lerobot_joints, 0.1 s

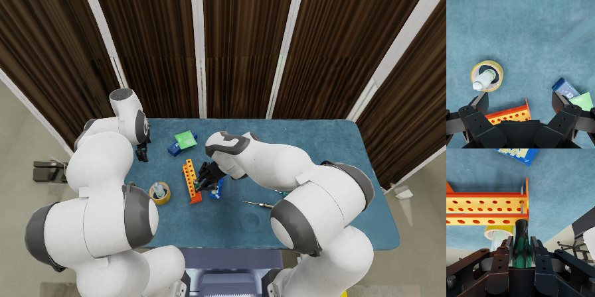R joints 44 7 -12 -138 69 132 5, 367 119 150, -21 66 -72, -95 -30 1, 23. L joints 21 -7 -11 -135 -2 128 -126, 479 335 232, 0 0 -100, 100 5 0, 85. Camera -91 20 1133, 55 0 -84, 1 -100 1
{"right_j1.pos": 44.2, "right_j2.pos": 7.2, "right_j3.pos": -12.1, "right_j4.pos": -137.8, "right_j5.pos": 69.1, "right_j6.pos": 132.1, "right_j7.pos": 5.1, "right_grip.pos": 27, "left_j1.pos": 21.4, "left_j2.pos": -6.8, "left_j3.pos": -11.3, "left_j4.pos": -134.7, "left_j5.pos": -1.8, "left_j6.pos": 128.0, "left_j7.pos": -126.5, "left_grip.pos": 100}

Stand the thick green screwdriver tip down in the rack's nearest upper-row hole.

{"right_j1.pos": 44.2, "right_j2.pos": 7.2, "right_j3.pos": -12.1, "right_j4.pos": -137.8, "right_j5.pos": 69.1, "right_j6.pos": 132.1, "right_j7.pos": 5.1, "right_grip.pos": 57, "left_j1.pos": 21.4, "left_j2.pos": -6.8, "left_j3.pos": -11.3, "left_j4.pos": -134.7, "left_j5.pos": -1.8, "left_j6.pos": 128.0, "left_j7.pos": -126.5, "left_grip.pos": 100}
